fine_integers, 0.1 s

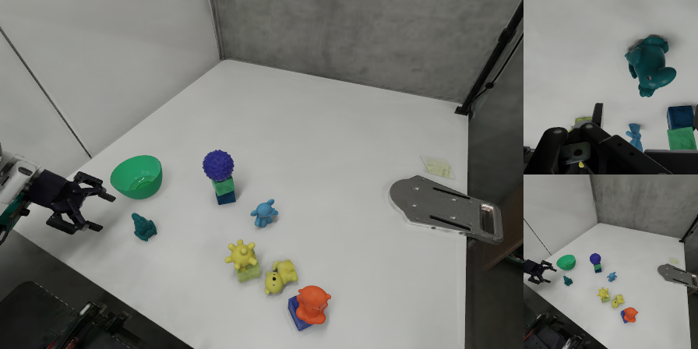R 391 241 119, 30 -58 -76, 90 44 2, 84. Camera 225 -302 661, 60 34 -73, 44 -90 -5
39068,24093,11917,13248,21156,-4677,8394

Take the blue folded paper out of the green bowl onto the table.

38818,24140,12022,13268,21186,-4704,8363
